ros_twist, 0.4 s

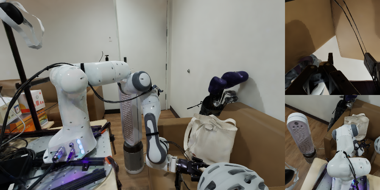R 612 -205 -43, 79 -61 2, 61 79 9, 56. Camera 118 -638 563, 29 91 -30, 95 -32 -4

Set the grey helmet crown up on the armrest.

twist: {linear: {x: -0.002, y: 0.000, z: 0.002}, angular: {x: 0.00, y: 0.00, z: 0.00}}
gripper: {position: 0.055}
